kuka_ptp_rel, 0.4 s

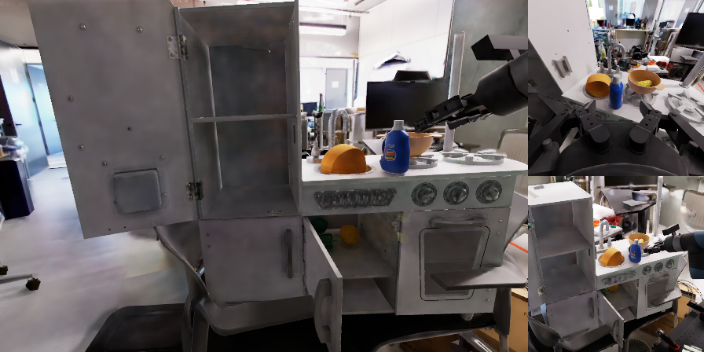R joints -214 -68 134 -214 -59 -18, 604 -95 379, 89 1 -45, 2 -100 0, 85. Camera 204 404 421, 93 -29 -23, -31 -95 -6

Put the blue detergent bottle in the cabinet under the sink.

PTP_REL {A1 4.68, A2 7.05, A3 -7.08, A4 -1.55, A5 -5.82, A6 3.76}
